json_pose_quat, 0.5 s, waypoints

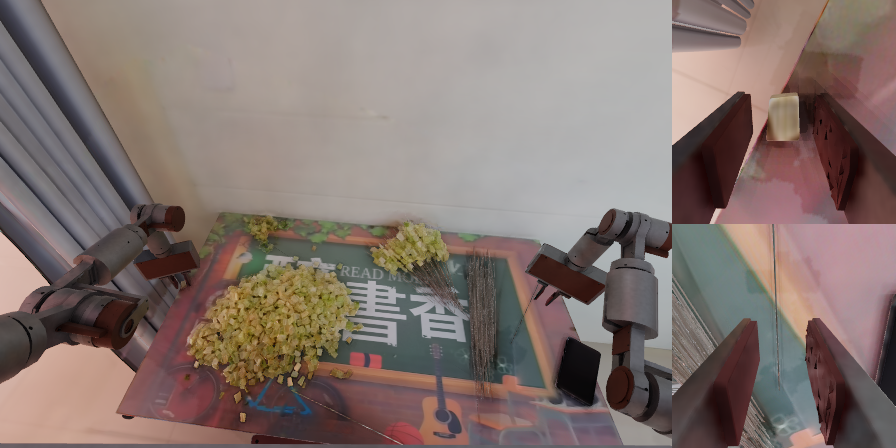R 516 -573 107, 0 0 -100, -65 -76 0, 22. L 618 485 15, 0 1 -100, 32 -95 -1, 30. Base. Camera 61 0 884, 68 0 -73, 0 -100 0
{"right": {"position": [0.516, -0.573, 0.107], "rotation": [0.000, -0.939, 0.344, 0.001], "gripper": 0.022}, "left": {"position": [0.618, 0.485, 0.015], "rotation": [0.003, -0.987, -0.163, 0.002], "gripper": 0.030}, "base": [0.000, 0.000, 0.000]}

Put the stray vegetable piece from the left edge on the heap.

{"right": {"position": [0.515, -0.573, 0.107], "rotation": [0.000, -0.939, 0.344, 0.002], "gripper": 0.021}, "left": {"position": [0.619, 0.483, 0.015], "rotation": [-0.001, -0.987, -0.161, 0.002], "gripper": 0.016}, "base": [0.000, 0.000, -0.001]}
